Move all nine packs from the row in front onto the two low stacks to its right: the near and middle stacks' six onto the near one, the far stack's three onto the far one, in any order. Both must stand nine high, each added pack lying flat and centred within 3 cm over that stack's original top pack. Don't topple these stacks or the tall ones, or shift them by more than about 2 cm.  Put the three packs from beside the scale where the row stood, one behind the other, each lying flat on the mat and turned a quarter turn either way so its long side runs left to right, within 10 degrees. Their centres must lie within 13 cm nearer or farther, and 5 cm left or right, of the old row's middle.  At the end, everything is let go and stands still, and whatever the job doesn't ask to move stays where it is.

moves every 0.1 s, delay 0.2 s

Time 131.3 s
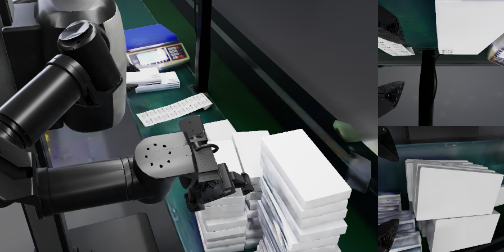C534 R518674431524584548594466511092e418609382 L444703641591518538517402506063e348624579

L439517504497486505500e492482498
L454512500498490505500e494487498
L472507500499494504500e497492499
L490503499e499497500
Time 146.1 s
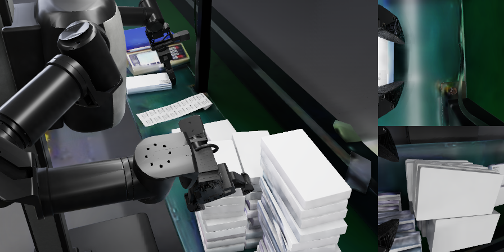C534 R518674431524584548594466511092e418609382 L479727675525597506524499403063e411628624

L485500498
L485499498
L485498497
L483499497
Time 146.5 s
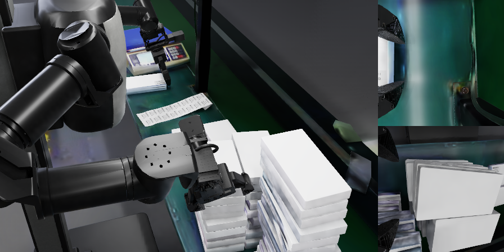C534 R518674431524584548594466511092e418609382 L473727674525597505524499403063e405626624

L483499497
L483499497
L484499497
L487500498
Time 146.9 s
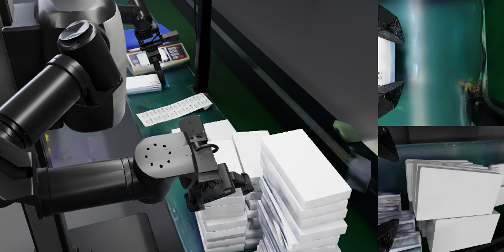C534 R518674431524584548594466511092e418609382 L468726672524597505524499403063e399625624

L493494499500499500500
L499487501500498499500
L501484503501497497500
L500484502501497497500
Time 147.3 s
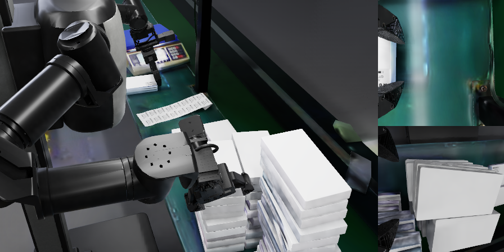C534 R518674431524584548594466511092e418609382 L464725671524597505525499403063e395623624

L499487500500497498500
L500489500500493493500
L499490500499489489500
L495492499499487488500
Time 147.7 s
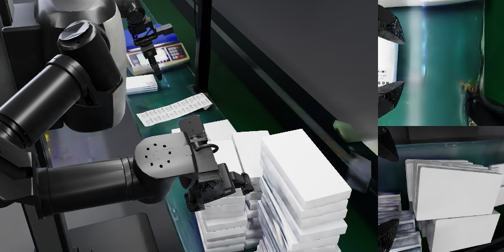C534 R518674431524584548594466511092e418609382 L465718672529595508530498405063e390623623

L497491501500487488500
L497491499499487488500
L498490500499487487500
L498490500500487487500
